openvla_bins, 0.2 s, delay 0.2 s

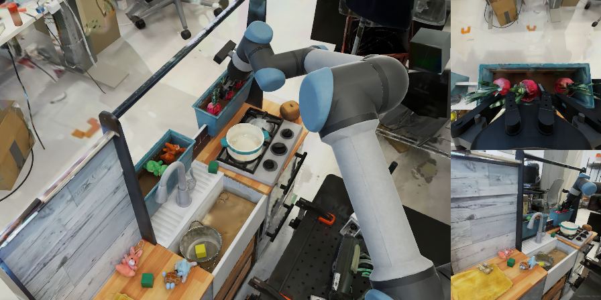R 4 -198 1464, -32 47 82, 50 -65 57, 43. Camera 1269, 0 -65 -76

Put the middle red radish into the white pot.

139 154 99 127 131 130 92
